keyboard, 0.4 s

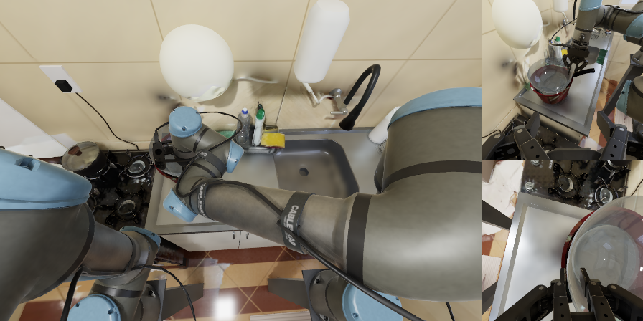R -189 634 342, -24 96 11, -27 -17 95, 25. L -494 427 215, 68 61 40, 49 2 -87, 87. Camera 852, 2 85 52, 100 -3 0

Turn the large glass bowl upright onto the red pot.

R> r21 s3 z41
